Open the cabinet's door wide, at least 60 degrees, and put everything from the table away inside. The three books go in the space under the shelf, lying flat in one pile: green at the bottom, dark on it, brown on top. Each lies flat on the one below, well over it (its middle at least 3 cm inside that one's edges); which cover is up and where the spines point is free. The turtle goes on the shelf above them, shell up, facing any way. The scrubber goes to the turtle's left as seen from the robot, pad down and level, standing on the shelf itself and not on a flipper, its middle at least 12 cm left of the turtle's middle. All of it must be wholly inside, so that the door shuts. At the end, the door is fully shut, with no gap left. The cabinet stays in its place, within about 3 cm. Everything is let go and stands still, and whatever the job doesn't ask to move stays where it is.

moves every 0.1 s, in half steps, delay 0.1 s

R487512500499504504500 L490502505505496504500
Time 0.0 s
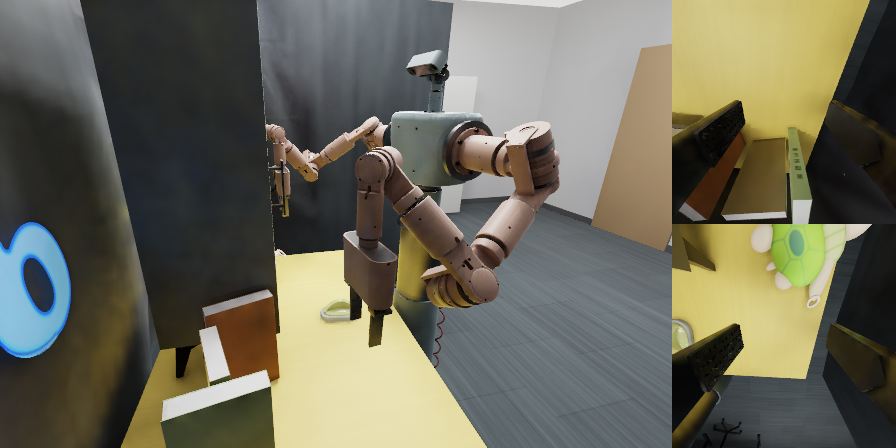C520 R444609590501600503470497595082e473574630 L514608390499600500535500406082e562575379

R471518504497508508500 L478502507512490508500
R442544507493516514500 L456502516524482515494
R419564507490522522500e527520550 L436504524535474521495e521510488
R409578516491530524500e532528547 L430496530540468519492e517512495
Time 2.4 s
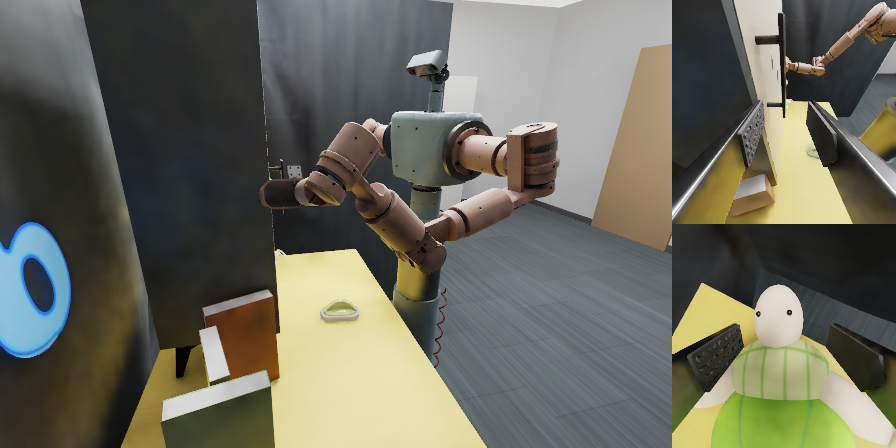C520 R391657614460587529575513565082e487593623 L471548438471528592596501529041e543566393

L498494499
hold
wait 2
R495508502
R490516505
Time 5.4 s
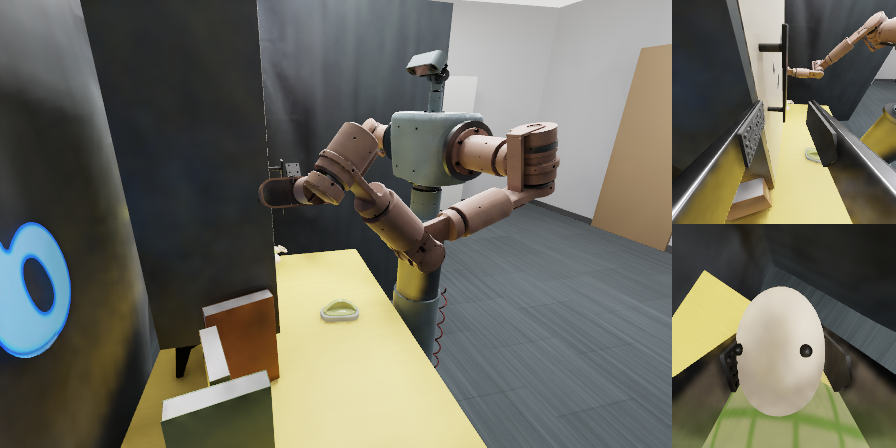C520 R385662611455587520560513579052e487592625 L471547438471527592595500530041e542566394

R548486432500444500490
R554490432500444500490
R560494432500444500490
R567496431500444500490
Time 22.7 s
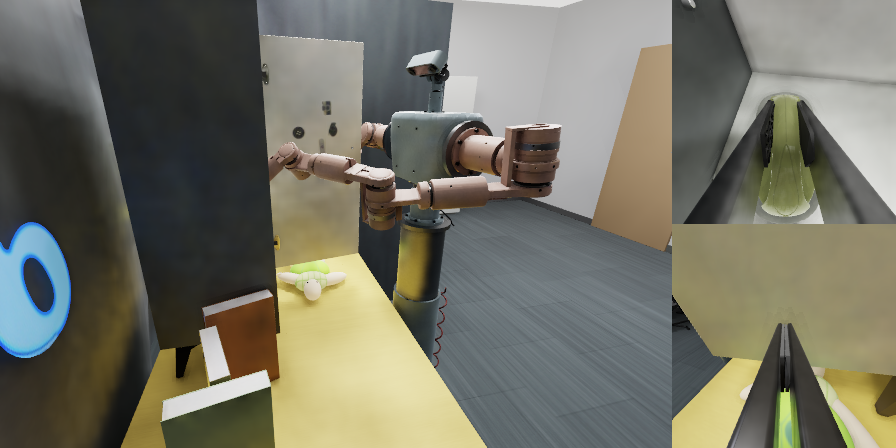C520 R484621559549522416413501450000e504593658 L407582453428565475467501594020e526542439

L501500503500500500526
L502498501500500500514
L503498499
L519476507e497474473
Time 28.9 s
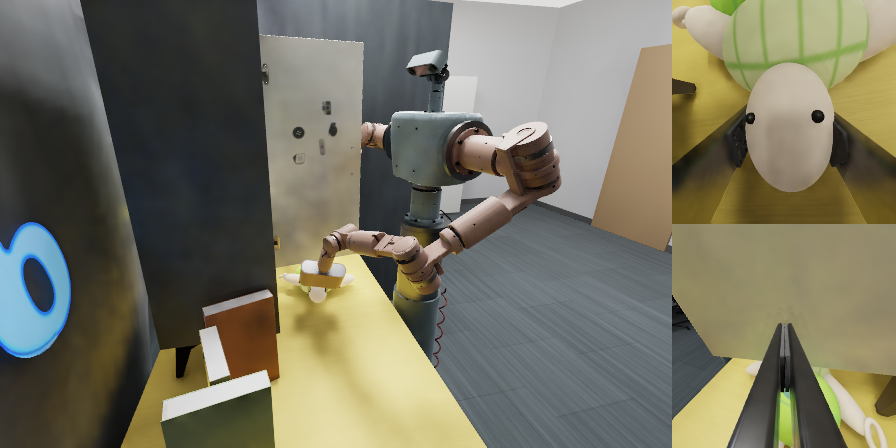C520 R484621559549522416413501450000e504593658 L484666513484583553598517503051e544580419

L539486372498508499490
L542474377498506499490
L545460380500504500490e556492390
L540432400e552482402
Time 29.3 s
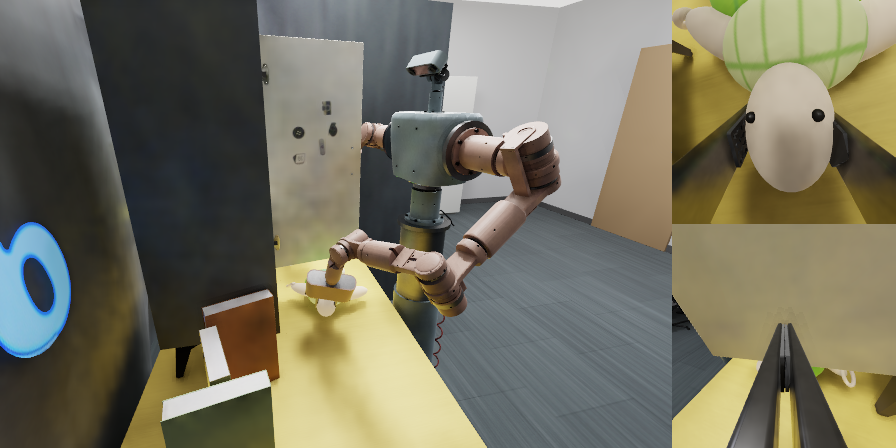C520 R484621559549522416413501450000e504593658 L493660488487584553598517497051e552578396

L535412415500502500490
L526392439
L515378457
L509370476
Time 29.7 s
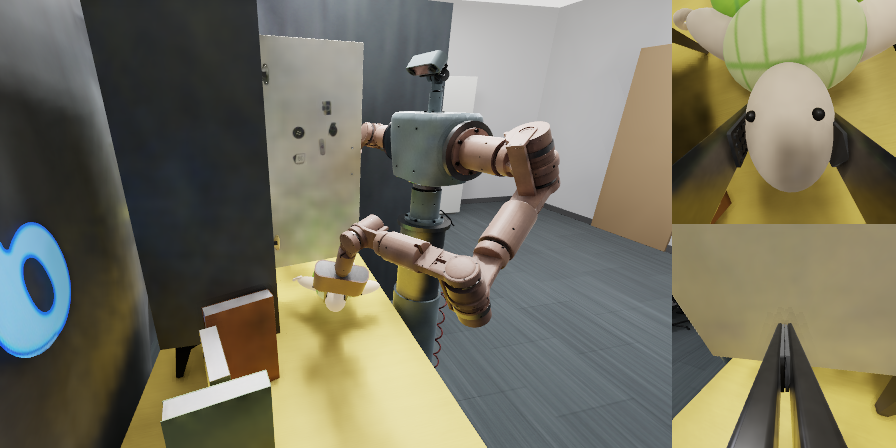C520 R484621559549522416413501450000e504593658 L499639475488584554599516496051e558571381

L504368489501498503490e492462480
L498370495501492503490e486468491
L496366501500490500490
L489366502499486502490
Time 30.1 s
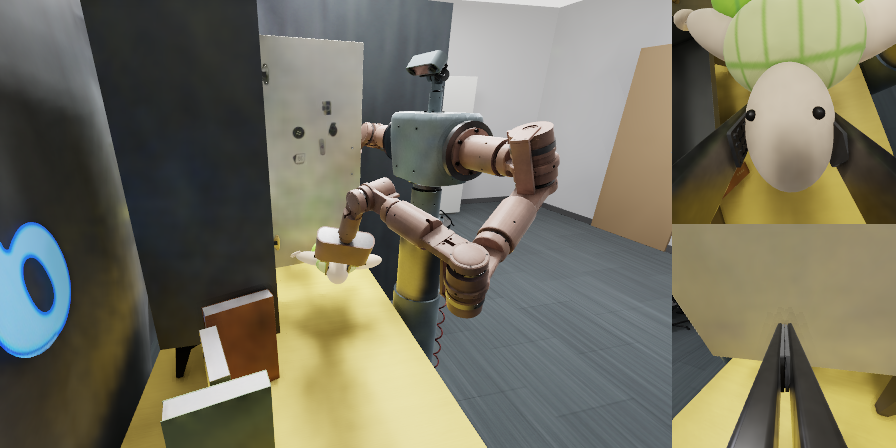C520 R484621559549522416413501450000e504593658 L500613473486584553599516501051e555561377

L483366500501482504490e469444504
L470370494499472504490e469448510
L461372490499462502490
L452382485499456504490
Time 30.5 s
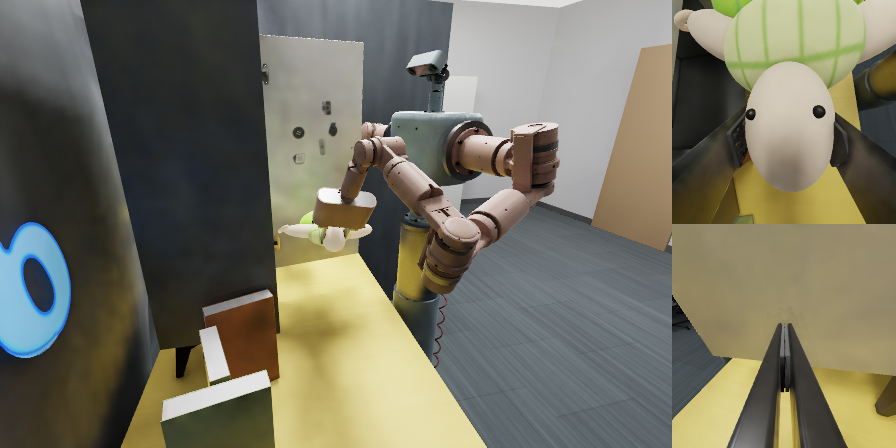C520 R484621559549522416413501450000e504593658 L495587472475584548596515523051e549548378

L446390479499450504490
L443406480499446504490e466438530
L446420485499446504490e462446542
L442434496499448502490
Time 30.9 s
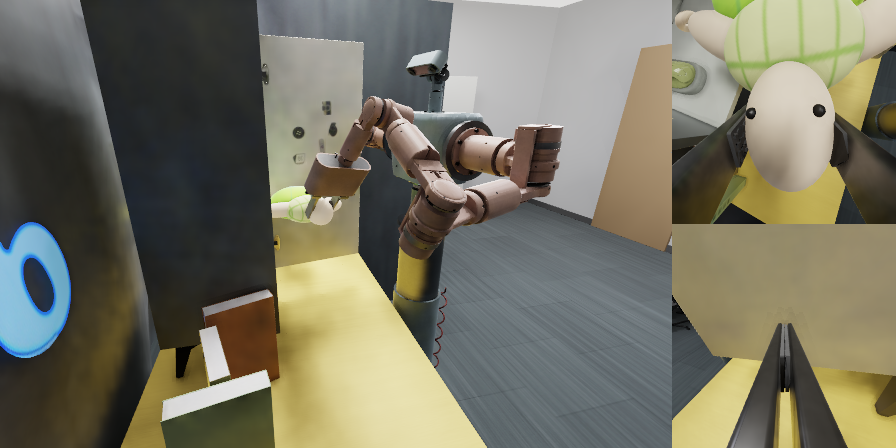C520 R484621559549522416413501450000e504593658 L484568468458584534579516560051e542533384

L437442503499448502490
L419462512497448503490
L406476520497450503490
L393502526497464501490e459486598
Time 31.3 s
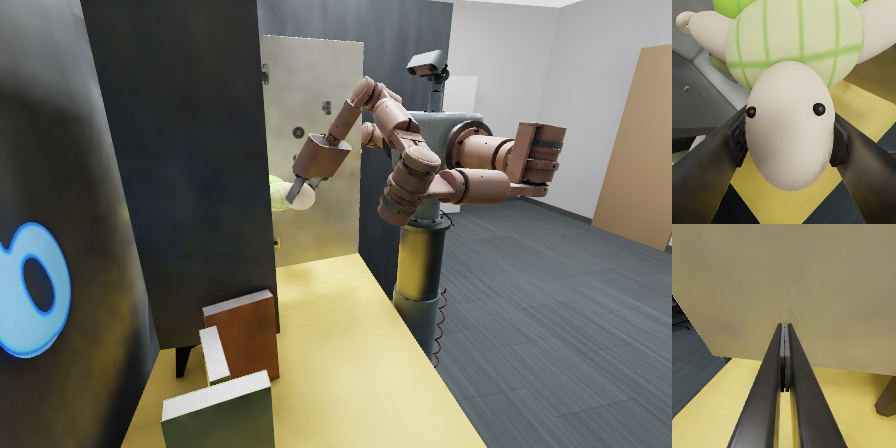C520 R484621559549522416413501450000e504593658 L467560469447584514549517586051e534524398

L383522530497480501490e465506594
L387546532500494500490
L391558527500504500490
L405572517500510500490
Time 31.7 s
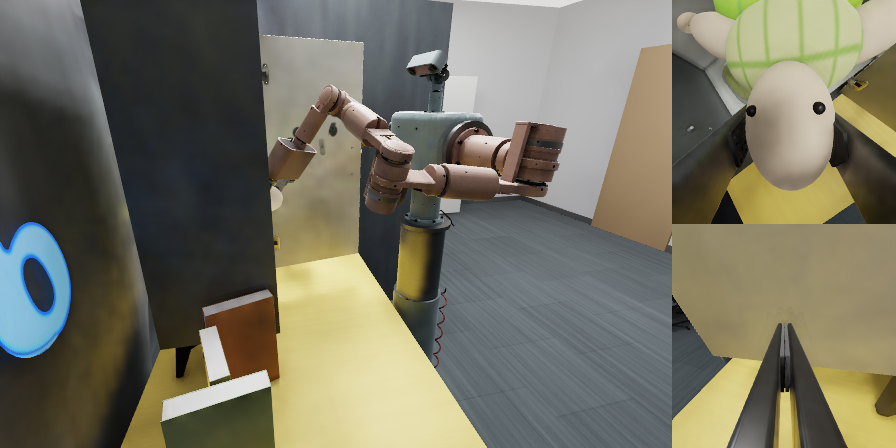C520 R484621559549522416413501450000e504593658 L443566474445583510544518588051e528525413

L416580515503516499490
L447576511503510499490
L473566510
L489546507
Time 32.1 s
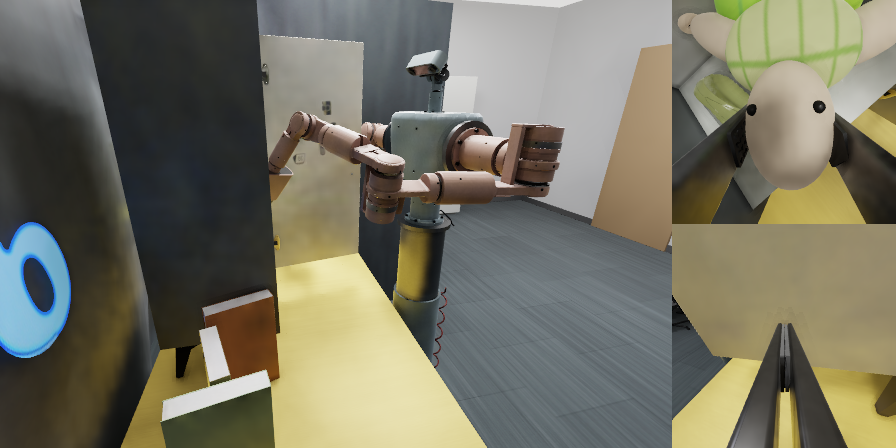C520 R484621559549522416413501450000e504593658 L431582476447583514550517585051e527531419

L497530503
L499516502
L500508500
L500504500e500490494
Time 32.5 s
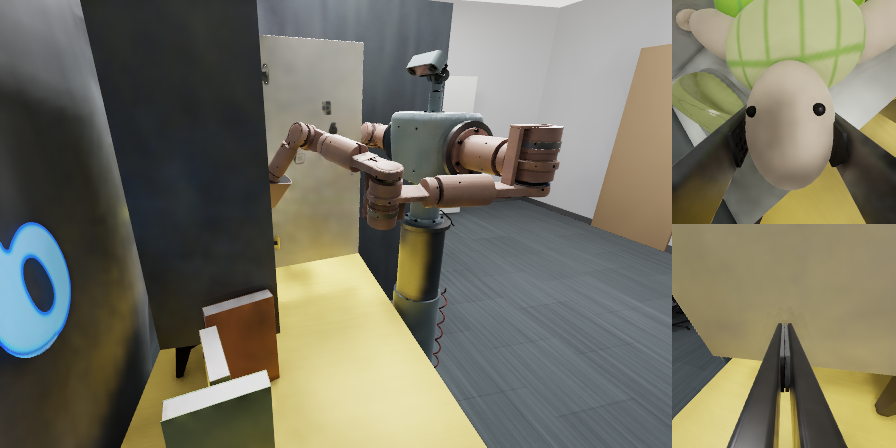C520 R484621559549522416413501450000e504593658 L430585476446583514550518585051e527534420

Le500488494
hold
hold
hold
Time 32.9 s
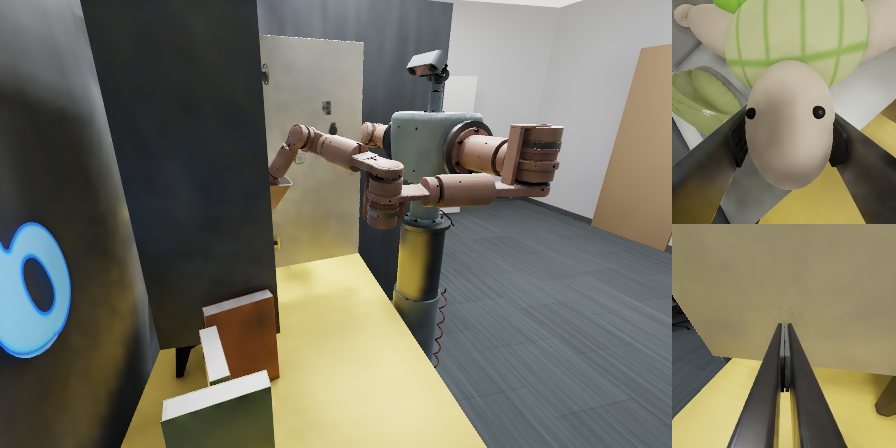C520 R484621559549522416413501450000e504593658 L430586477446583514549517585051e527533420

L500500500500502500528
L500500500500502500528
L501498498500500500517
L503496499
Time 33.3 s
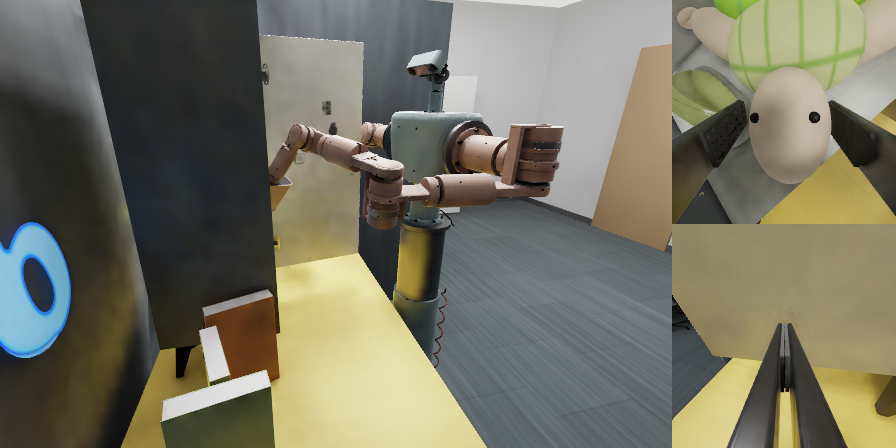C520 R484621559549522416413501450000e504593658 L430586477446583515550518585077e527533419

L512474496
L522452493
L539432493e506452472
L553424494496500499500e508444473
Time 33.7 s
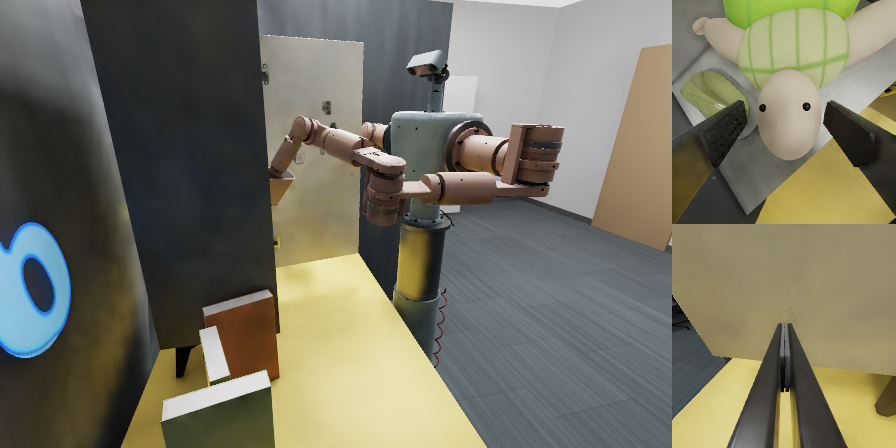C520 R484621559549522416413501450000e504593658 L435578476447583515550517585077e527528416

L581434488491496495500
L604446488492492493500
L613476470493490489494
L613500451498488487494
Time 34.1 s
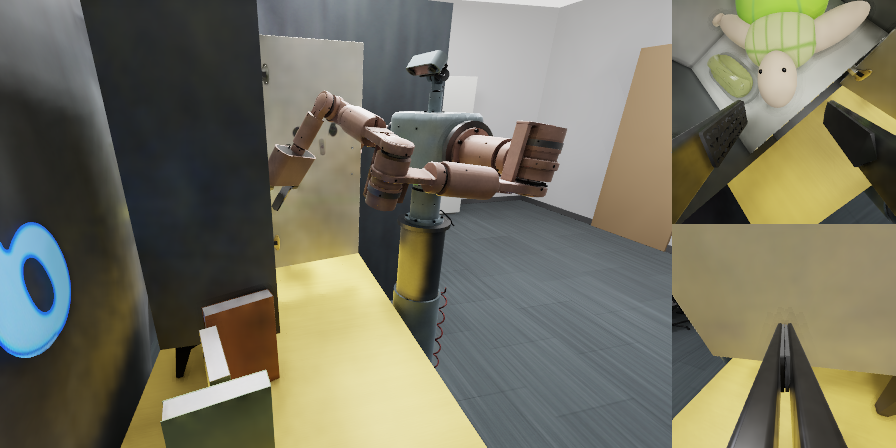C520 R484621559549522416413501450000e504593658 L455567473451587507546519587074e530521408

L598522427503484486494
L583536411505480487500
L558542391506476489495e531554424
L538542382505474491500e538562424
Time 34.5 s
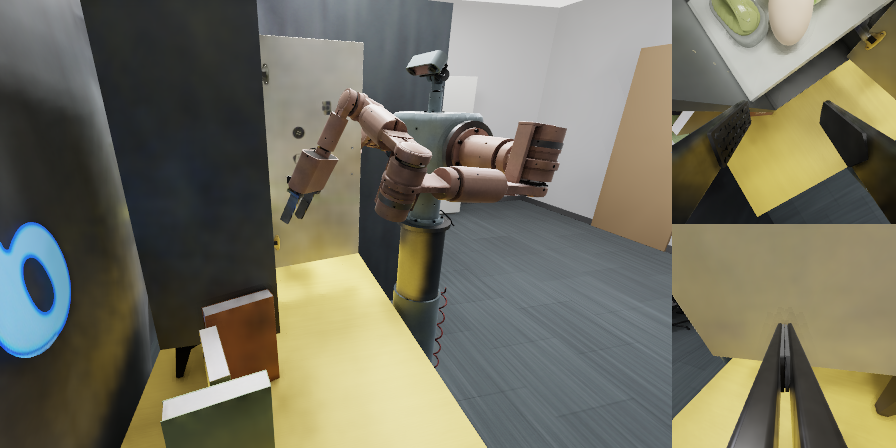C520 R484621559549522416413501450000e504593658 L473574456458591504535512593068e535525395

L517544376506472494500
L501542377507472498500
L492542374506470502500
L487540376505472504500e550556448
